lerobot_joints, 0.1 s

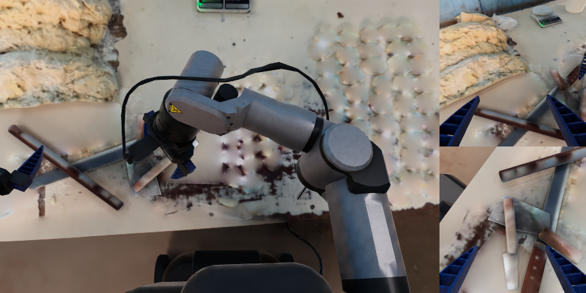R joints -89 -18 61 -67 81 -81 29, 329 138 88, -27 37 -89, 82 58 0, 102. L joints 18 51 57 -124 -88 -76 -66, 344 414 218, 77 -30 -56, -37 -93 -2, 102. Camera 188 4 892, 20 -1 -98, -3 -100 0
{"right_j1.pos": -89.0, "right_j2.pos": -18.4, "right_j3.pos": 61.3, "right_j4.pos": -66.9, "right_j5.pos": 81.4, "right_j6.pos": -80.8, "right_j7.pos": 29.3, "right_grip.pos": 100, "left_j1.pos": 18.4, "left_j2.pos": 50.6, "left_j3.pos": 57.0, "left_j4.pos": -124.0, "left_j5.pos": -88.2, "left_j6.pos": -76.3, "left_j7.pos": -65.7, "left_grip.pos": 100}

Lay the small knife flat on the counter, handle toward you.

{"right_j1.pos": -93.7, "right_j2.pos": -16.7, "right_j3.pos": 65.5, "right_j4.pos": -65.1, "right_j5.pos": 82.3, "right_j6.pos": -81.9, "right_j7.pos": 28.6, "right_grip.pos": 100, "left_j1.pos": 18.4, "left_j2.pos": 50.6, "left_j3.pos": 57.0, "left_j4.pos": -124.0, "left_j5.pos": -88.2, "left_j6.pos": -76.3, "left_j7.pos": -65.7, "left_grip.pos": 100}
